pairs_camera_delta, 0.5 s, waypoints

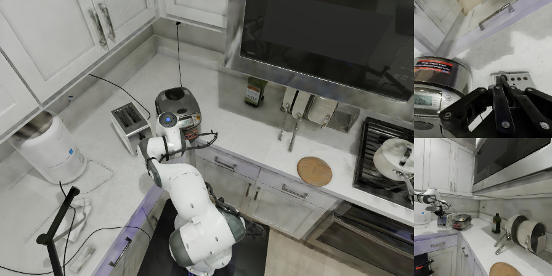R -213 30 1255, -19 30 94, -86 41 -30, 0. Camera 1194, 0 -62 -78

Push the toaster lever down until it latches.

position x=-91 y=-31 z=+17 rotation rx=+4.1 ry=-5.8 rz=-1.6 grip=-1
